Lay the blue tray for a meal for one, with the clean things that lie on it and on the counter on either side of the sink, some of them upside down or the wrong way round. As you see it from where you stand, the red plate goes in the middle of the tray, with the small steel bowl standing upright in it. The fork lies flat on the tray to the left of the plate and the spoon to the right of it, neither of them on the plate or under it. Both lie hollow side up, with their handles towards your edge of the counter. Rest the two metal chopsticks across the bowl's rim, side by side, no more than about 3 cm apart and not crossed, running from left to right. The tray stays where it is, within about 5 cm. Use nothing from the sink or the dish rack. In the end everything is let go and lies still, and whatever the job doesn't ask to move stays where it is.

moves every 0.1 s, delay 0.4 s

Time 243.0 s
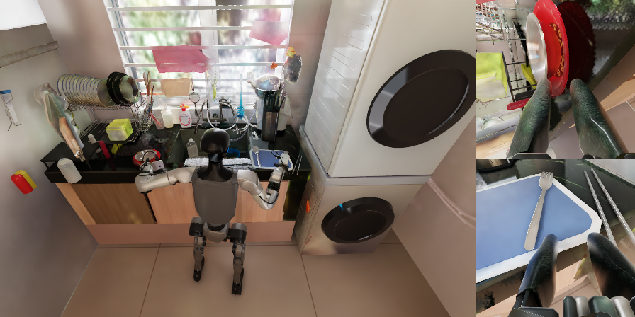C538 R568712505542538582589502454027e535712430 L361712504462544581517590459017e395675424

R496499501
R497501501
R497501500
R497502500
R498501500
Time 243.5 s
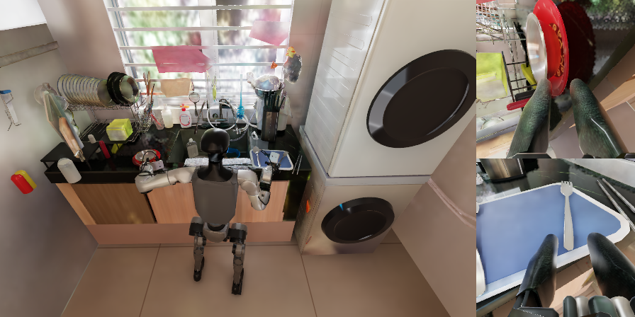C538 R560710507546532583587500451027e528715432 L361712504462544581517590459017e395675424

R498502500
hold
hold
hold
hold
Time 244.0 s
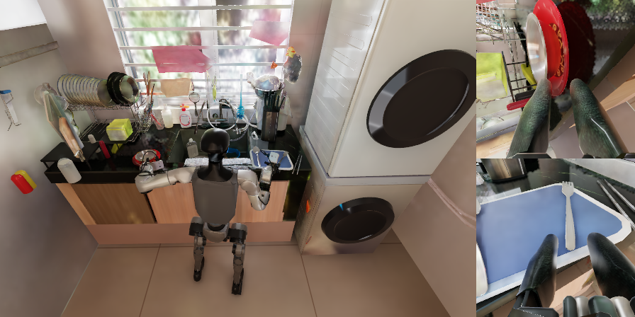C538 R560710507546532583587500451027e527715432 L361712504462544581517590459017e395675424

R504504506
R508509513
R512514518500501501500
R512515520
R509515514
R505515508
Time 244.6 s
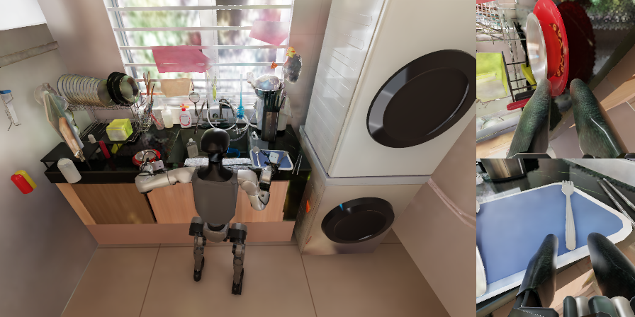C538 R560712509547533582587500451027e527715432 L361712504462544581517590459017e395675424

R502508504
R500503502
R499503500499500500473
R499503500499500500473
R499504500499500500486
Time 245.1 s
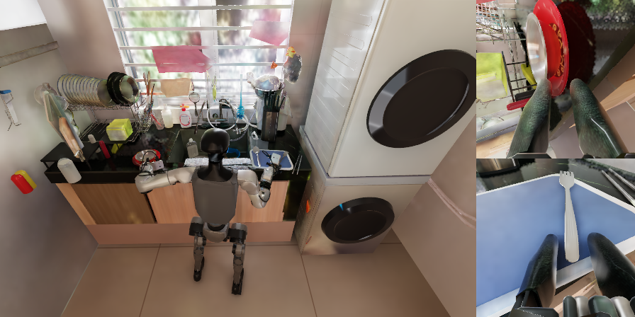C538 R564718514547532582586501450027e528715435 L361712504462544581517590459017e395675424

R499503500499499501488
R499503500499500501488
R499503500499500501488
R500503500
R499503500
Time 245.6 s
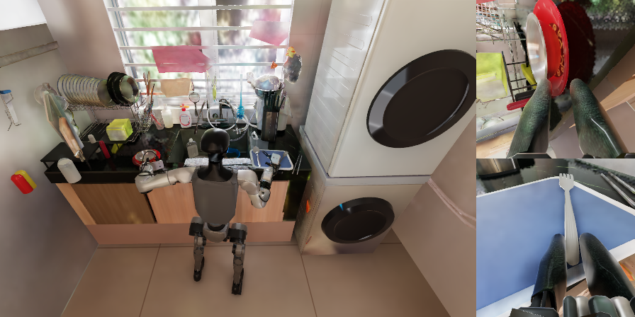C538 R564717514548531582586500450013e528715435 L361712504462544581517590459017e395675424

R499503500
R499503500
R499503500
R499503499
R499503499
R500502499
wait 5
R500490498501500498490
R500479497503500496490
R501475494499499483490
R503472492497499470490
R503472492493498455490
R500471493493498449490
R497472493492496445490
